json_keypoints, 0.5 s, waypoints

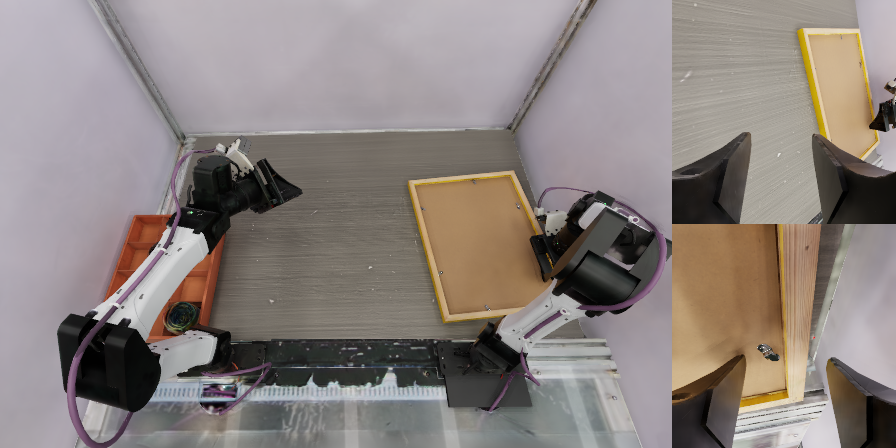R 201 -543 29, 0 -19 -98, 8 -98 19, 61. L 332 136 230, 69 -59 -42, -17 -69 70, 48. Camera -115 14 859, 50 2 -87, 0 -100 -2
{"right": {"points": [201.0, -519.4, 147.2, 198.0, -503.0, 21.6, 204.3, -582.3, 37.3]}, "left": {"points": [248.9, 206.9, 280.1, 326.0, 112.4, 254.0, 337.4, 159.2, 206.3]}}

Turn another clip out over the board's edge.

{"right": {"points": [195.5, -519.5, 137.2, 191.7, -509.7, 13.5, 197.5, -572.0, 24.8]}, "left": {"points": [249.0, 206.8, 280.1, 326.0, 112.3, 254.0, 337.4, 159.1, 206.3]}}
